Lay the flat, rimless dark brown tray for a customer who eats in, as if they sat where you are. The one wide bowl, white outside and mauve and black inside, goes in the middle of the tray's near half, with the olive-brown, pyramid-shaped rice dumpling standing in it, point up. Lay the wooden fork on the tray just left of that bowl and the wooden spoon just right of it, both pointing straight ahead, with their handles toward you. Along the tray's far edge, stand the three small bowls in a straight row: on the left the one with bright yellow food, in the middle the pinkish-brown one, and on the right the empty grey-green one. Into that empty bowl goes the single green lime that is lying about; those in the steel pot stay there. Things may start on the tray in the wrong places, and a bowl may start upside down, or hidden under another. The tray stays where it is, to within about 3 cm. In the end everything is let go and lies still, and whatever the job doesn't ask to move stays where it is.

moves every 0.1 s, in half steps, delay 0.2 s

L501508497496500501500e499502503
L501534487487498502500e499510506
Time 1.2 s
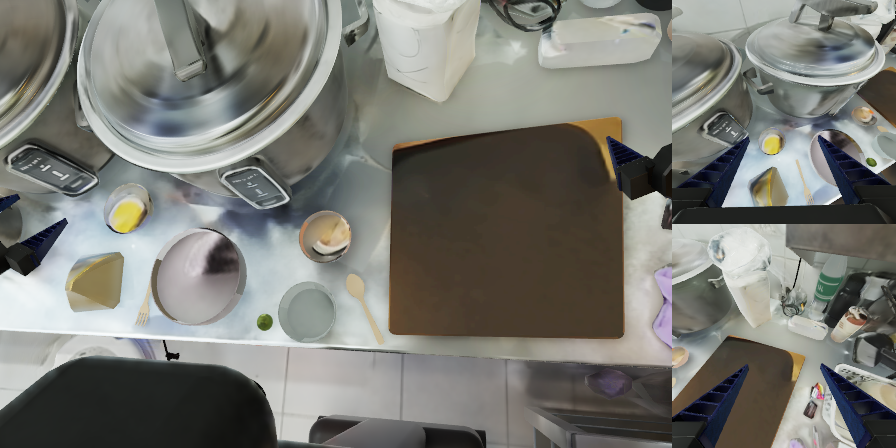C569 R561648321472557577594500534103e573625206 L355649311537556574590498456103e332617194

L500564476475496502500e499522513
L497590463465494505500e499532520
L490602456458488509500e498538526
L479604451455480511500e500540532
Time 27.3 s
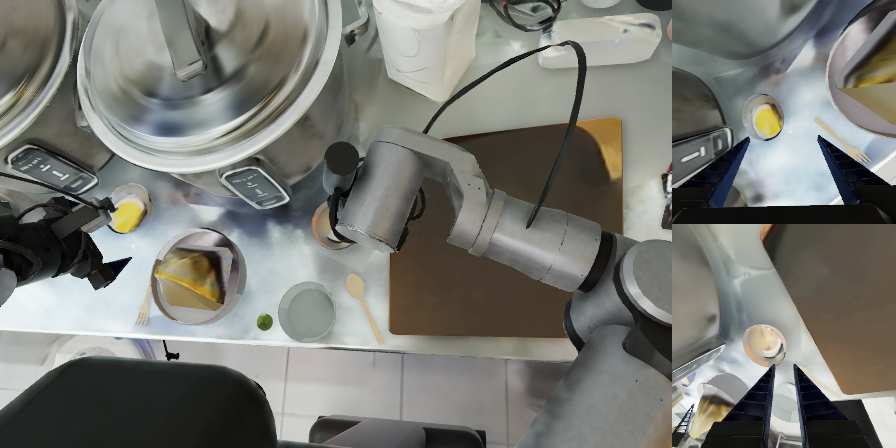C569 R466694305475595518579531447027e543630266 L355692311511591540550530419102e328616221

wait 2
R495516503
R490532507
R488544503
R489542505
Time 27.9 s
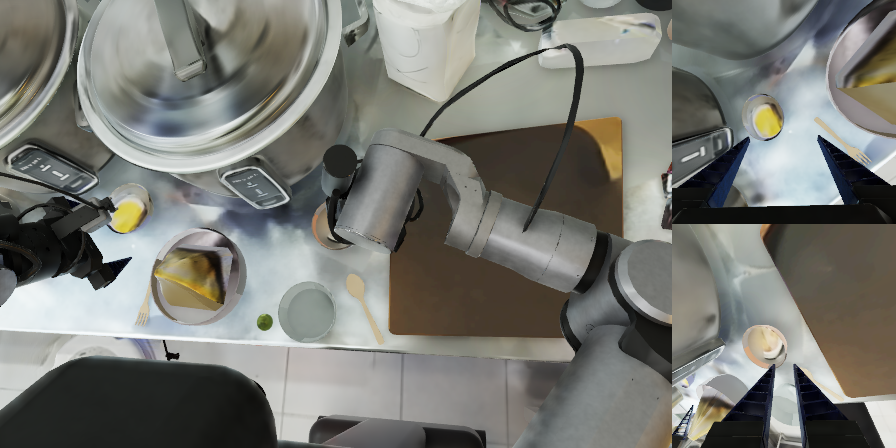C569 R465697305475595518579531447027e542632266 L355692311511591540550530419102e328616221

R492530503
R495524503
R495522503
R497516502
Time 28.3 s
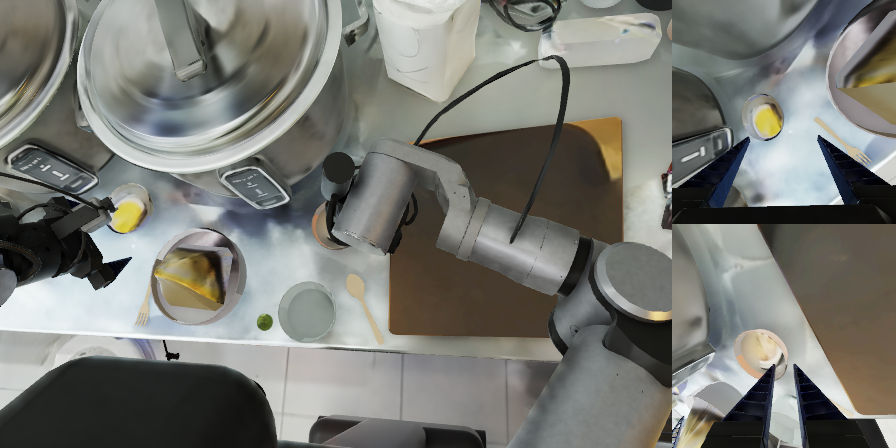C569 R463704306475595518579531447027e539635266 L355692311511591540550530419102e328616221

R498506501500500500472
R500500500500500500472
R499500498500500500485
R500500500500500500494
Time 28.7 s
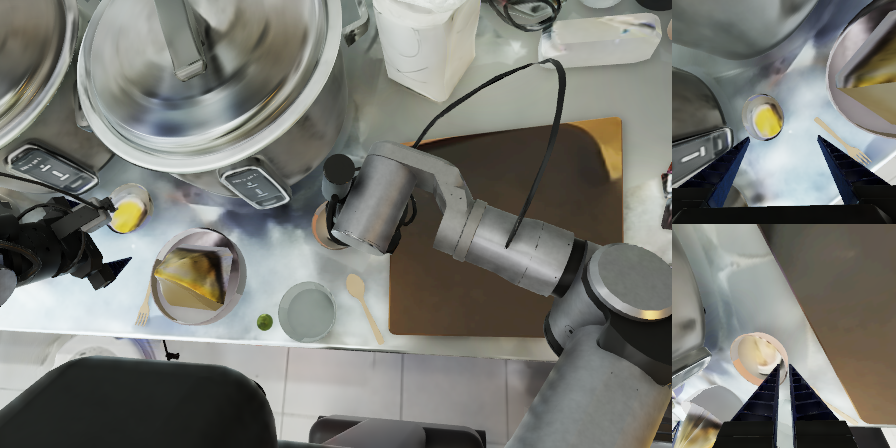C569 R463705307475595518579531447006e539636266 L355692311511591540550530419102e328616221

R500500500500500500494
R500500500500500500494
R500482500
R502464499
R501470504
R501488504
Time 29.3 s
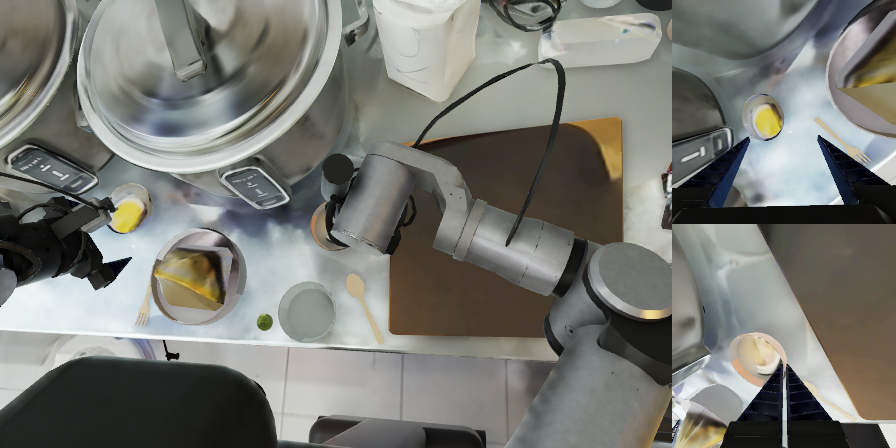C569 R463703306475595517579530447006e539635266 L355692311511591540550530419102e328616221

hold
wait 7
R532476512500506500494
R565452521500512500494
R578462529502512499494
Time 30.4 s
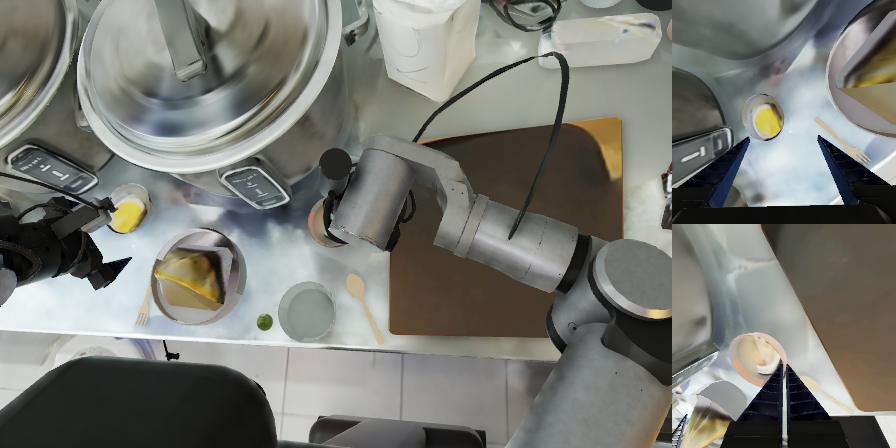C569 R465699306475595517578531445006e541633265 L355692311511591540550530419102e328616221

R569484523502508499494
R568496522500508500494
R541498514
R542500515500504500494
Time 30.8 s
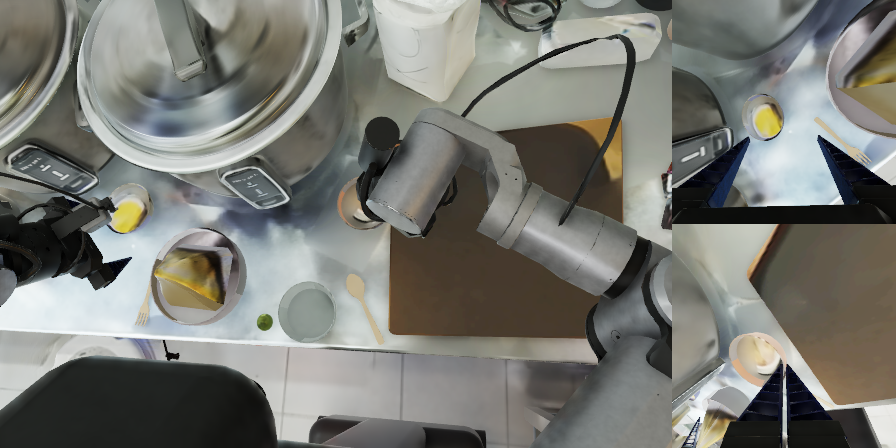C569 R481694312477595520574531440006e549628262 L355692311511591540550530419102e328616221

R556502518500504500494
R573502526500508500494
R542502512
R543502514500506500494e510506486
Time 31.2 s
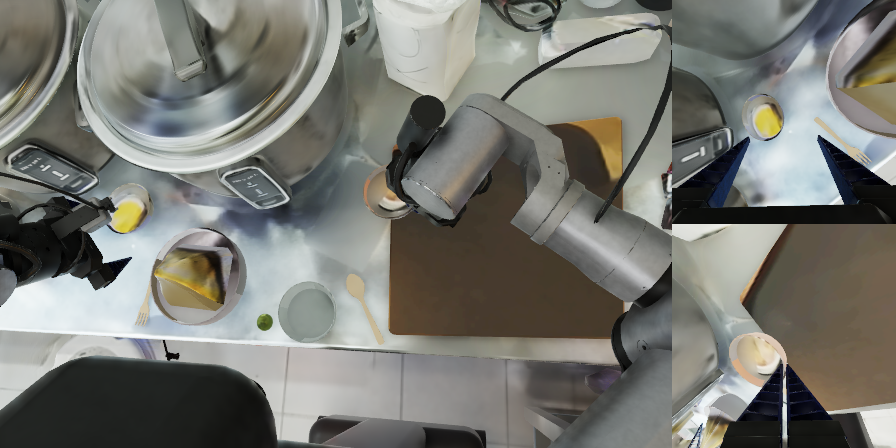C569 R493694316478595521572530438006e554627258 L355692311511591540550530419102e328616221

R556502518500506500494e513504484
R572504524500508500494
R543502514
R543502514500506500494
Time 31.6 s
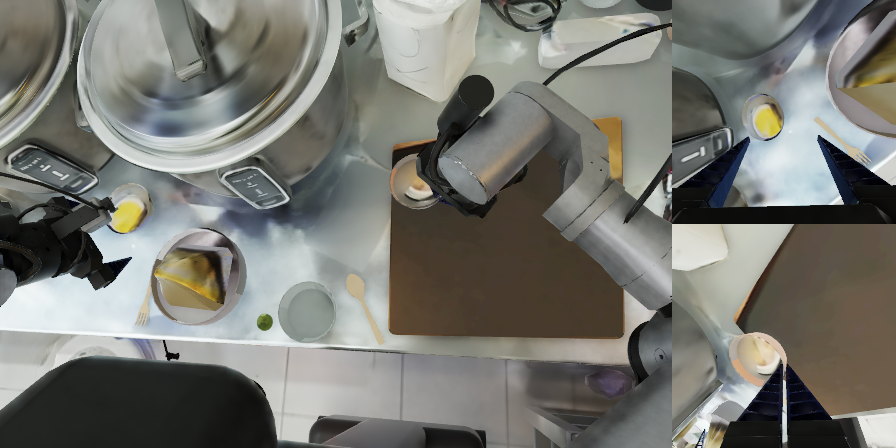C569 R503694319479595522570531435006e557626255 L355692311511591540550530419102e328616221

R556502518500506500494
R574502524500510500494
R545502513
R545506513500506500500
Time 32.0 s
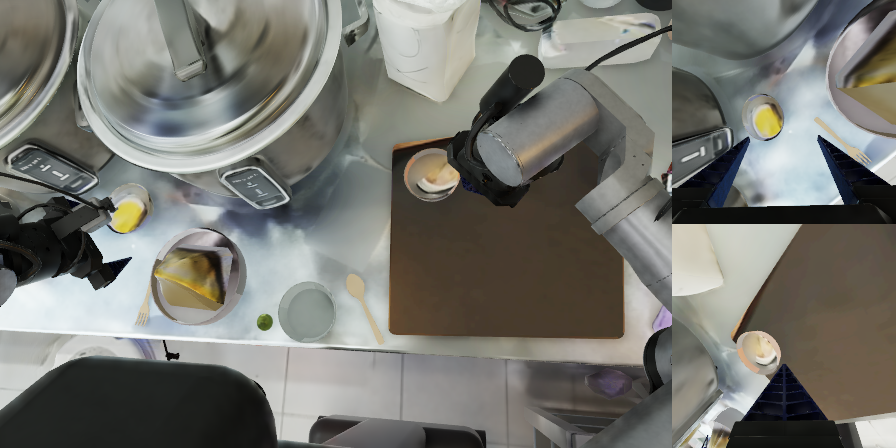C569 R513694322479595523568531433000e559625253 L355692311511591540550530419102e328616221

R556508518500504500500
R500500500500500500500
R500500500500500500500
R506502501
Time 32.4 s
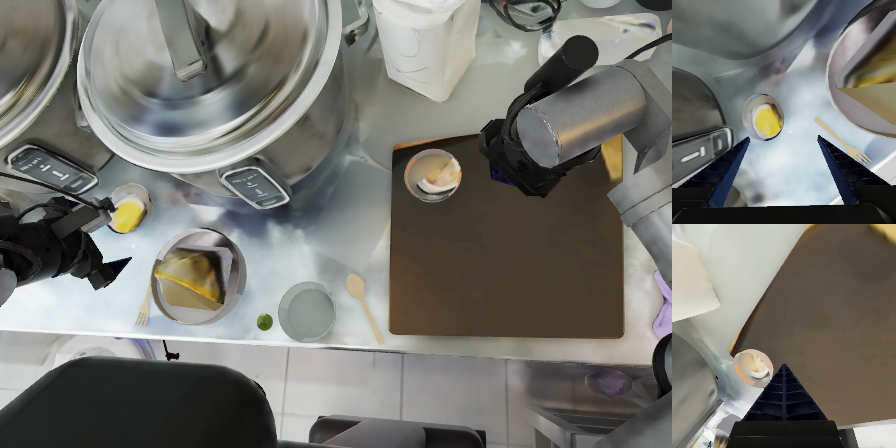C569 R519694324479595523566531432000e560624252 L355692311511591540550530419102e328616221

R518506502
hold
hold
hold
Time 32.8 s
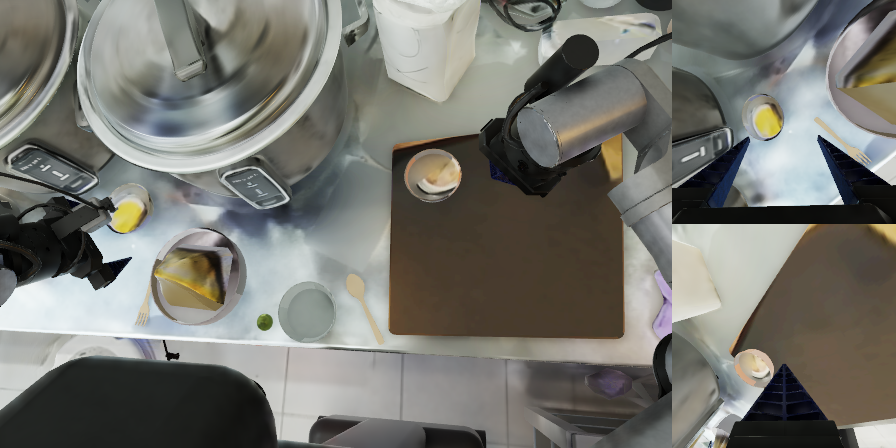C569 R520694325481595523567530431005e558623254 L355692311511591540550530419102e328616221

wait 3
R483488504500496490540
R467474505501492480540
R441476509502486477540
R432490510502486474540
R440496507501490480540
R448498506500490483540
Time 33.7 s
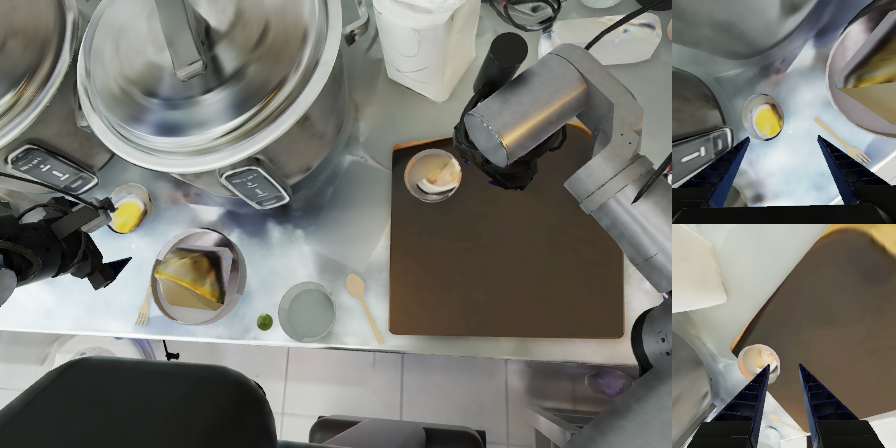C569 R509691327495597523575519437065e552623261 L355692311511591540550530419102e328616221

R458502506500492483529
R457502505500494486515
R469502504499496488505
R476502504499496491500
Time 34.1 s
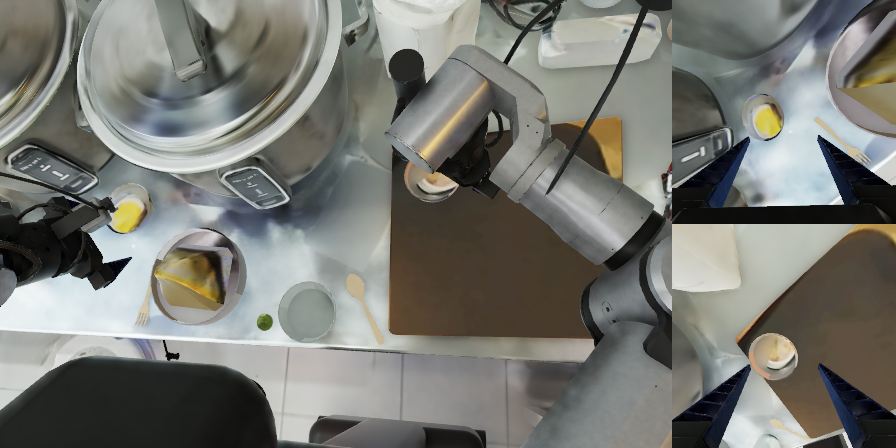C569 R501691328504597524580511441102e544623268 L355692311511591540550530419102e328616221

R487506502499498491500
R491508501499498491500
R491510501500498493500
R492508503500498493500
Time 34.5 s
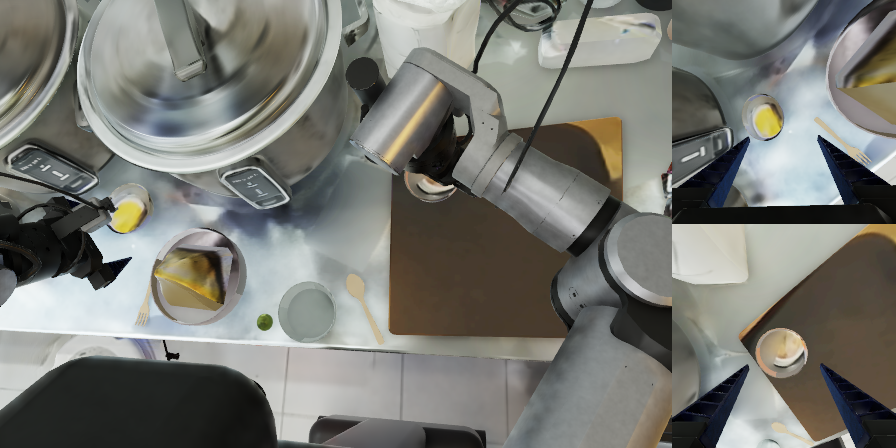C569 R497692328509597523582506443102e538623271 L355692311511591540550530419102e328616221

R493510500498498494500e485486510
R493508500498496494500e485484510
R499506503501498494500
hold
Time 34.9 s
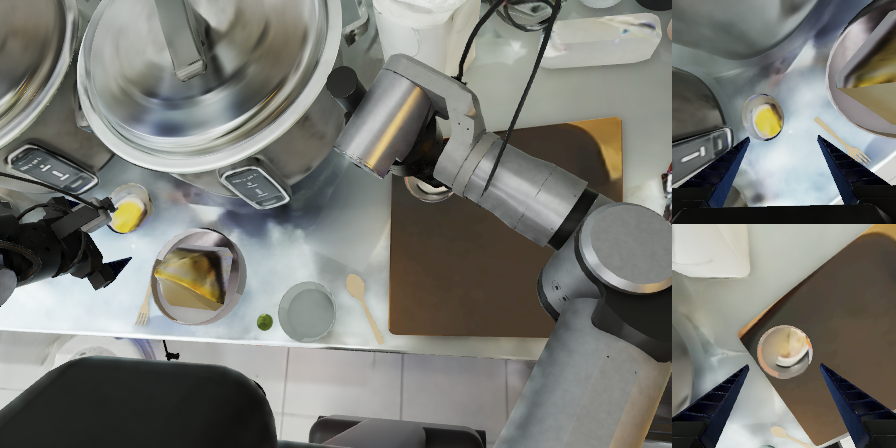C569 R495694328513596523583502445102e535622273 L355692311511591540550530419102e328616221

hold
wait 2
R501514504
R503526508
R509538506
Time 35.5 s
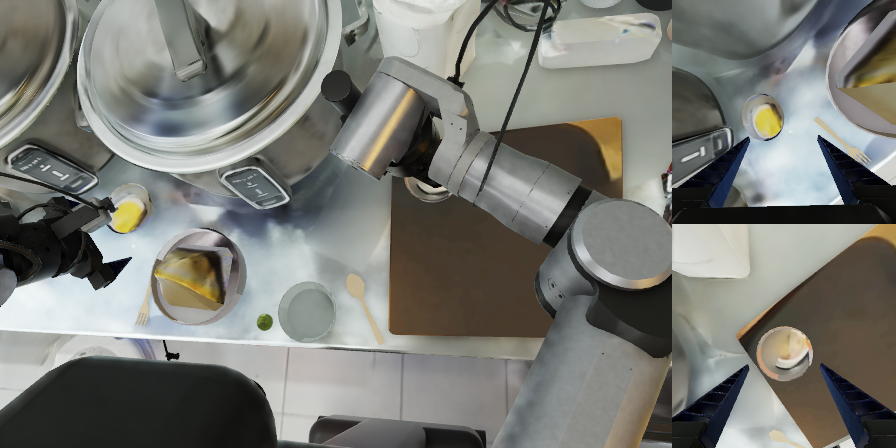C569 R495696329513596524583502445102e534623273 L355692311511591540550530419102e328616221

R510542508
R507536507
R506528506
R504514502499500498460
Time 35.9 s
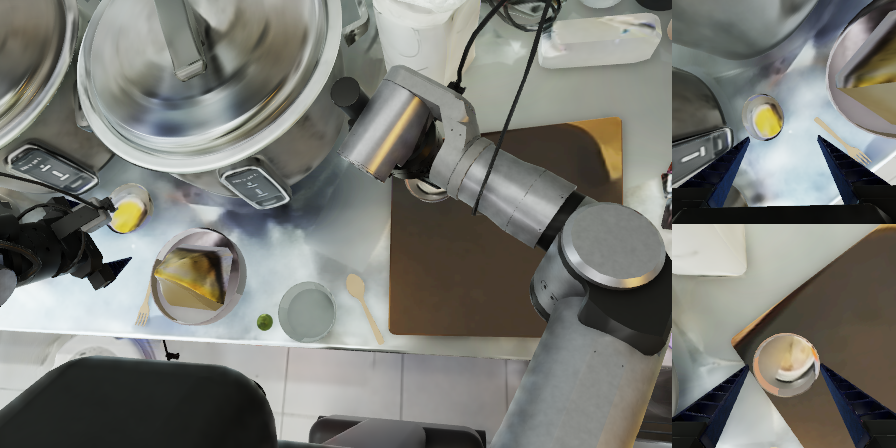C569 R496703331513596523583502445102e533625273 L355692311511591540550530419102e328616221

R503506498499500498460
R502500499500500500460
R502500499500500500460
R503500501500500500460
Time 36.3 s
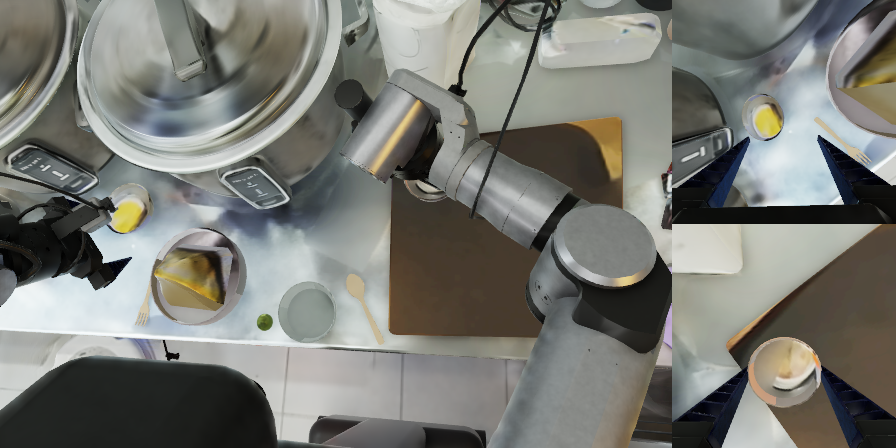C569 R496705331514596523584501445093e532626273 L355692311511591540550530419102e328616221

R511484502
R518468505500496500490
R542472512500488500490
R560486517500482500490
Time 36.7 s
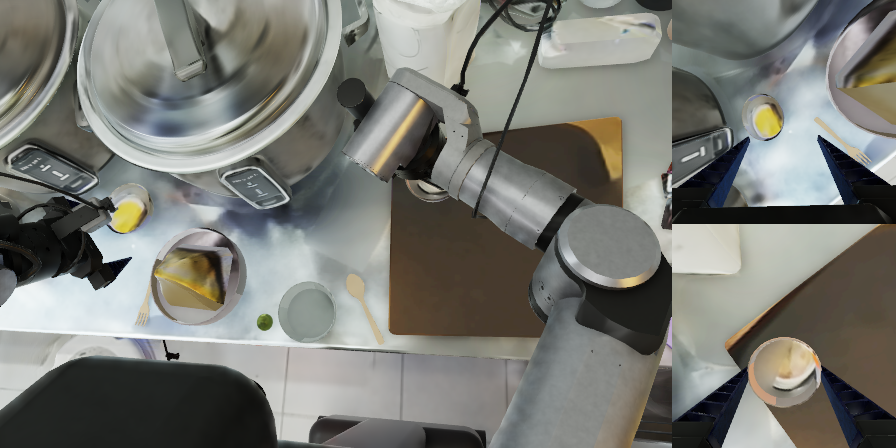C569 R499702331514596523584501446093e534625272 L355692311511591540550530419102e328616221

R555496514500488500490
R551498511501488502490
R555498514501486502490
R557498512500488500490
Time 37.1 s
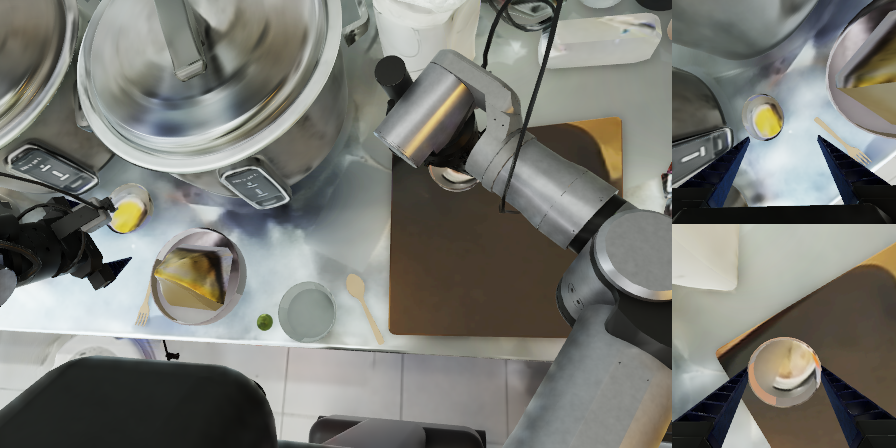C569 R509700334510596524590501457093e540622270 L355692311511591540550530419102e328616221

R544500511500490500490
R537504509500492500490
R532504508500494500490
R524502508500496500490
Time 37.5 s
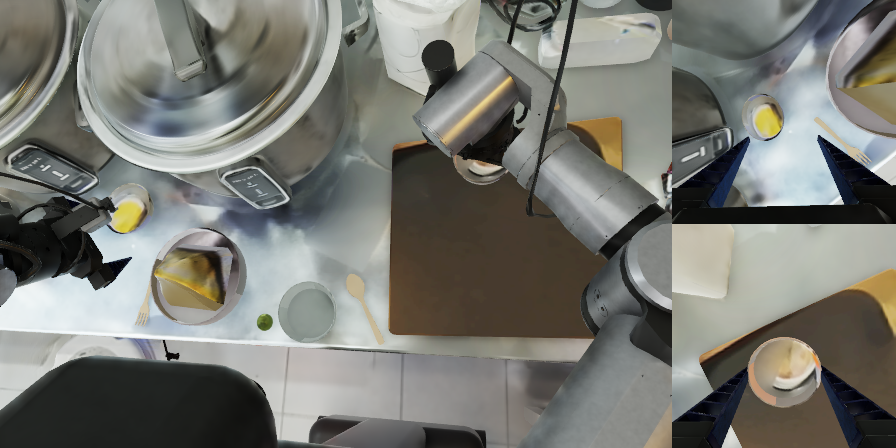C569 R520701336509596525594501465093e545621267 L355692311511591540550530419102e328616221

R519500507501496502490
R512500504
R508506502
R502510503
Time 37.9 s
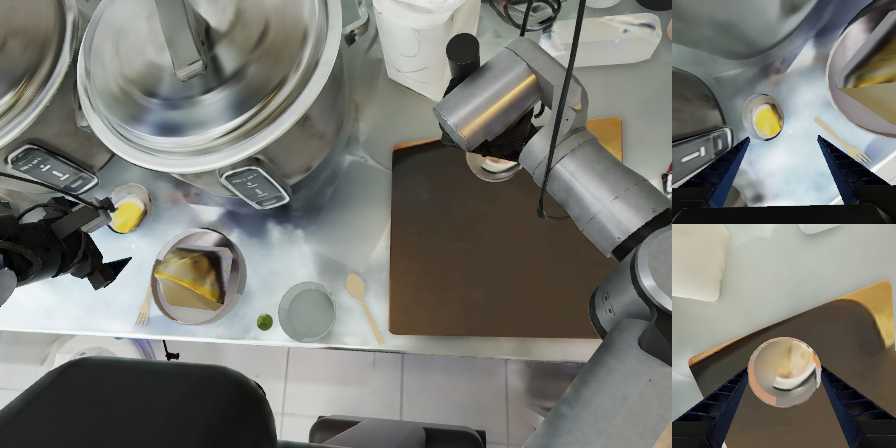C569 R523702337507596525595501468093e546622267 L355692311511591540550530419102e328616221

R503512501
R501512502
R503512501
R501508502
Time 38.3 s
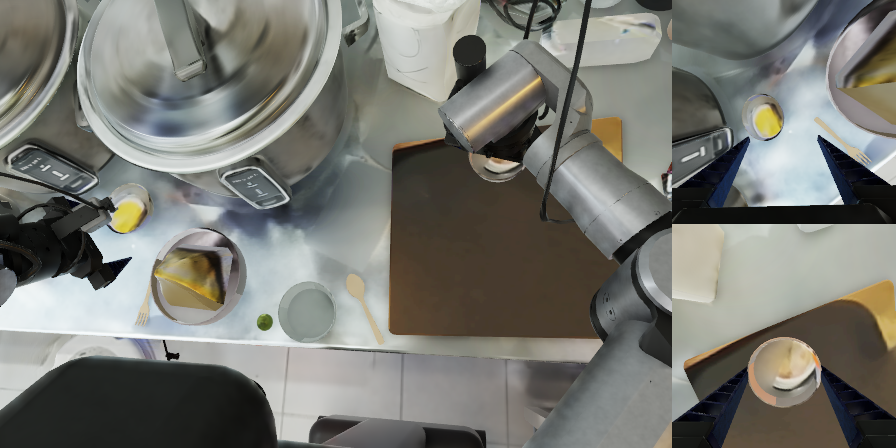C569 R524704337507596526595502468093e546622266 L355692311511591540550530419102e328616221

hold
hold
hold
hold
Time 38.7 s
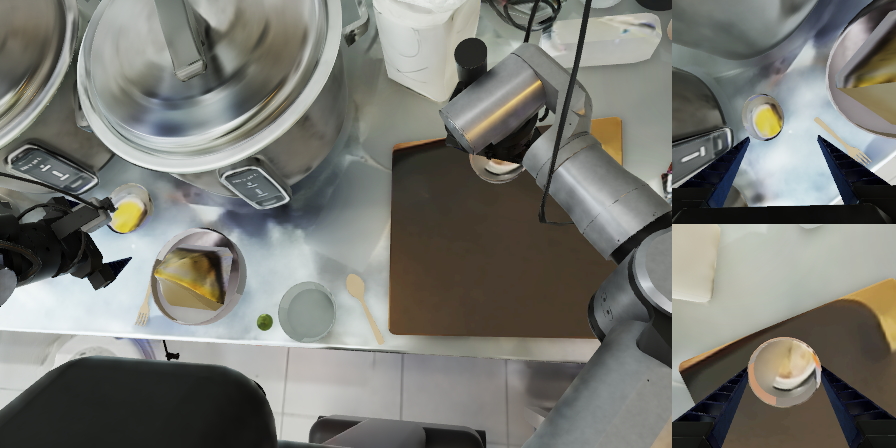C569 R524705337507596526595502468093e546623266 L355692311511591540550530419102e328616221

R500500500500498500514
R500500500500498500510
R500500500500500500509
hold
hold
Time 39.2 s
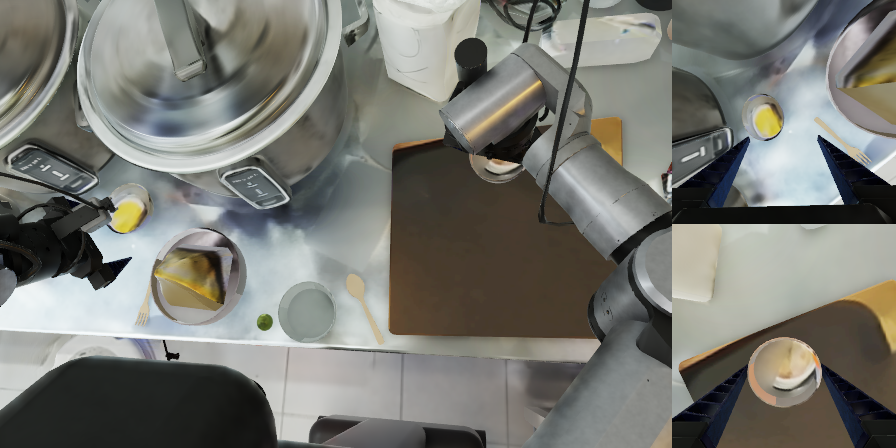C569 R524705337507596526595501468102e546623266 L355692311511591540550530419102e328616221

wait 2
R498480494
R498460489
R487442485500494500460
R477434477499488498460
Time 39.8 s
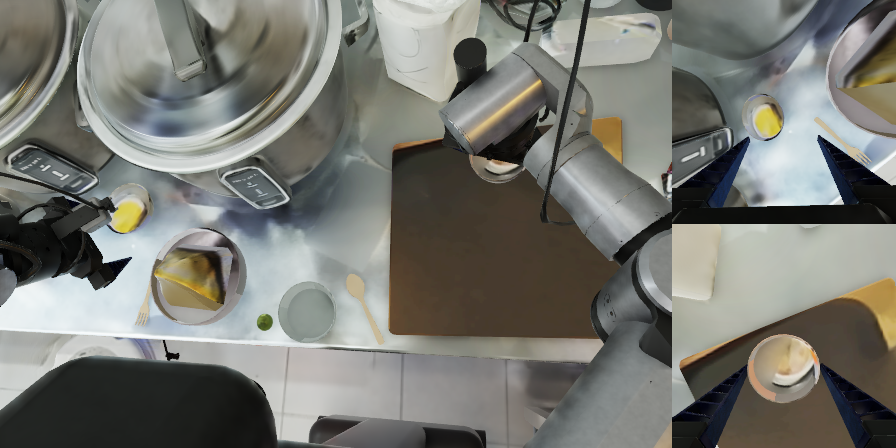C569 R524701336507596525595501468102e547621266 L355692311511591540550530419102e328616221

R461456464497484499460
R450480454497482499460
R448494448497482499468
R451498449497482499483
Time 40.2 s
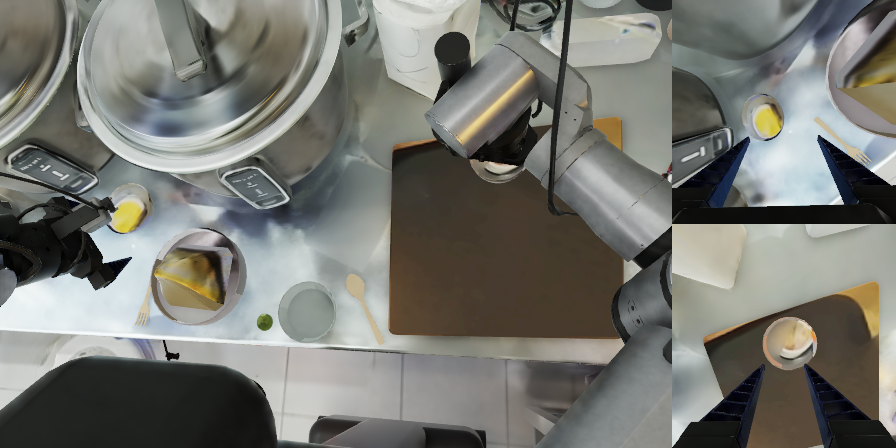C569 R517692329505597524597500477042e550617265 L355692311511591540550530419102e328616221

R451500446497482499495
R450500447497482499500
R450500447496482498500
R450500447496482498500e492514503
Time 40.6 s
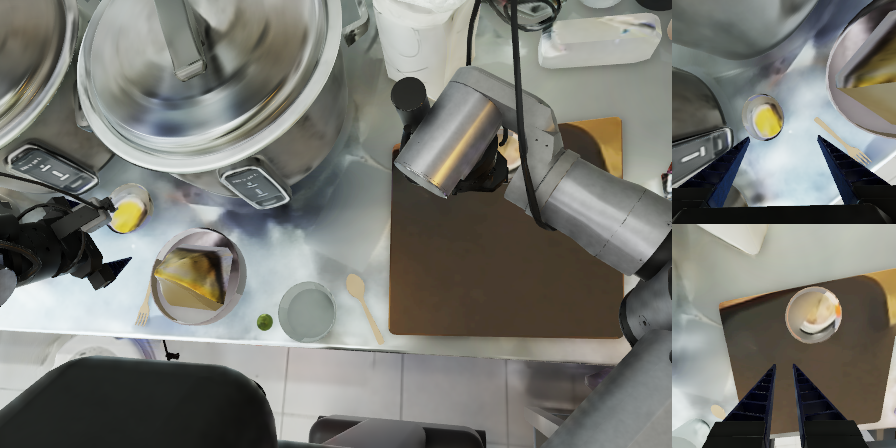C569 R506692318503597523599500490026e550618264 L355692311511591540550530419102e328616221

R448500448497482499500e491514504
R446500449497484502500
R446500449498482501500
R448498448497482499500
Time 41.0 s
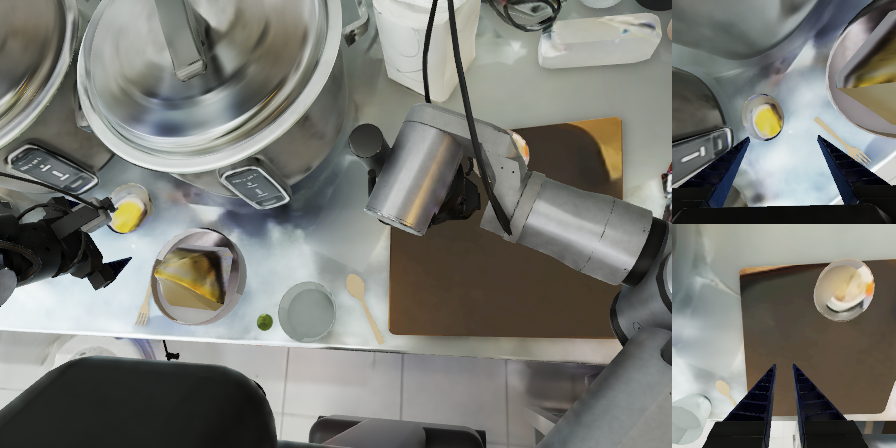C569 R496692308500598521600499501026e549619265 L355692311511591540550530419102e328616221

R450498447497482499500
R449498450498482501500
R449500450497482499500
R449500450497482499500e473492521
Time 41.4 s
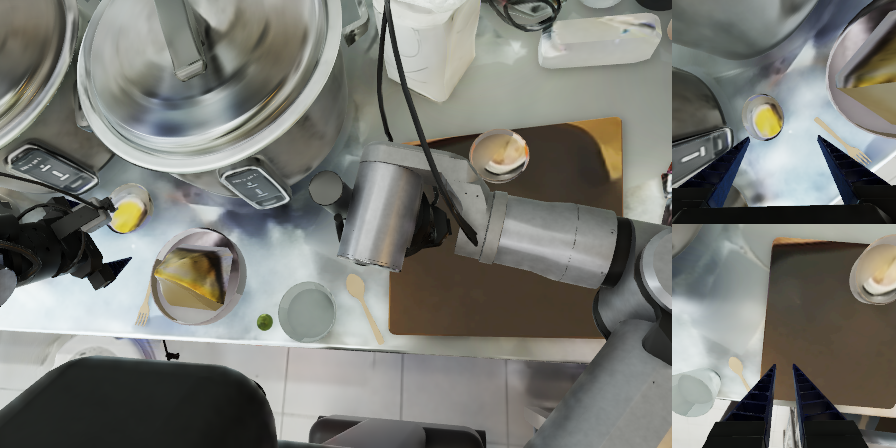C569 R485692297497598519599500513026e545620267 L355692311511591540550530419102e328616221

R448502448498482501500e470488520
R451502449500482500500
R454508454500482500500
R463510463498484501500
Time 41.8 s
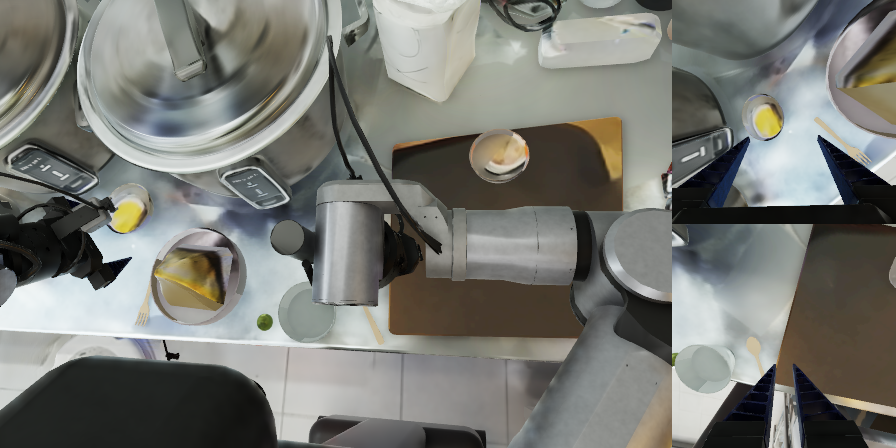C569 R473693285495598517596501527026e539621271 L355692311511591540550530419102e328616221

R472510469497486499500
R477508477500490500500e479490512
R482508481500492500500e483486511
R491504490
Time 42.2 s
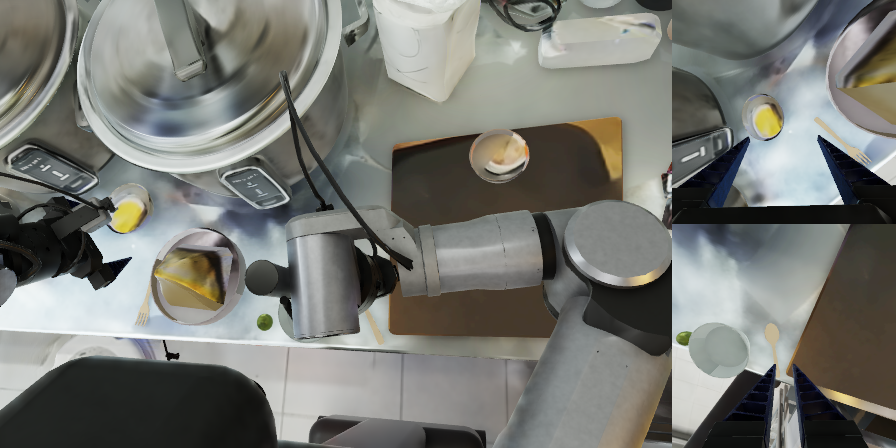C569 R468695280493599516594501534025e534622273 L355692311511591540550530419102e328616221

R493508493500496500500
R494512494500494500500
R494514492500494500500
R496512493500496500500
